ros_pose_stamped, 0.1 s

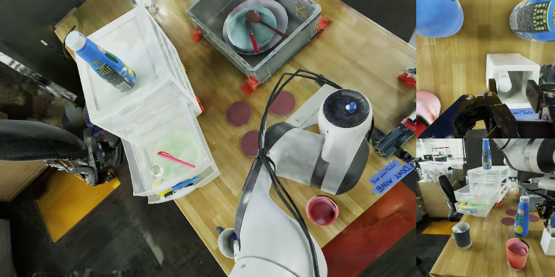R 700 -246 137, 11 -1 -99, 69 -72 8, 36. Camera 467 -203 979, 26 35 -90, 11 -94 -33
pose: {position: {x: 0.6996, y: -0.2458, z: 0.1366}, orientation: {x: 0.925, y: 0.376, z: 0.047, w: 0.027}}
gripper: {position: 0.0362}

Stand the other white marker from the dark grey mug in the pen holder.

pose: {position: {x: 0.6985, y: -0.2463, z: 0.1514}, orientation: {x: 0.925, y: 0.375, z: 0.046, w: 0.025}}
gripper: {position: 0.0366}
